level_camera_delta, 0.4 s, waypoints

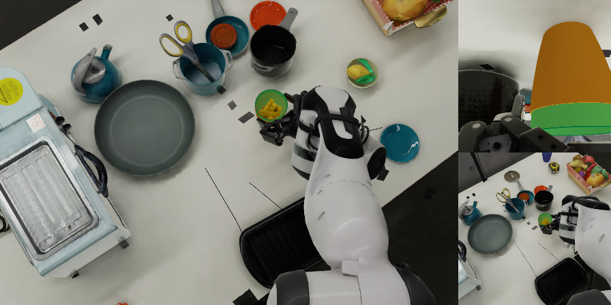R 103 1207 402, -53 65 55, -72 -1 -69, 87. Camera 1281, 0 97 23, 100 0 0

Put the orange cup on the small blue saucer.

R499508509501502500501
